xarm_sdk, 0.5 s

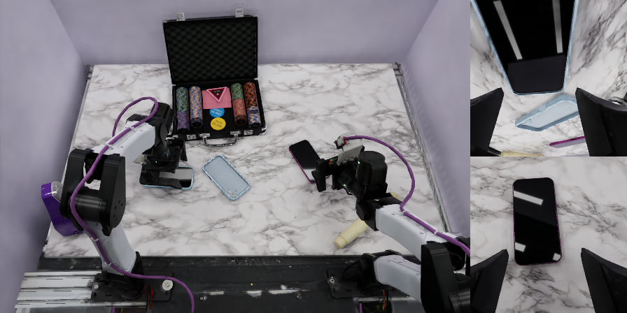R 306 -233 68, 83 31 -47, 35 -94 0, 86. L 312 199 38, 5 -3 -100, 99 -11 5, 86. Camera -162 45 954, 50 -1 -87, -2 -100 0
right.set_servo_cartesian([306.0, -233.2, 67.9, 179.8, -62.2, 20.4])
right.set_gripper_position(847)
left.set_servo_cartesian([312.4, 199.1, 38.4, 177.1, 1.5, 83.3])
left.set_gripper_position(846)

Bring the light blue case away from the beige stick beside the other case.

right.set_servo_cartesian([305.9, -232.8, 67.9, 179.7, -62.2, 20.6])
right.set_gripper_position(850)
left.set_servo_cartesian([317.2, 203.6, 43.6, 175.6, 0.9, 84.8])
left.set_gripper_position(850)
